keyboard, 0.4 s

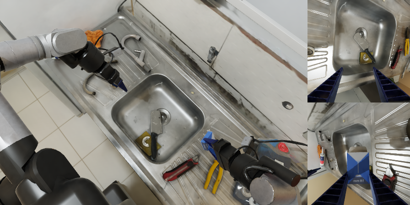R 206 795 138, -36 71 61, 40 70 -59, 43. L -136 780 368, 50 85 -16, 68 -50 -53, 67. Camera 925, 0 93 36, 100 0 0

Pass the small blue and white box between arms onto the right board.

R> d7 f12 k3 q1 l9 x11 L> a45 f3 w34 i9 e9 j9
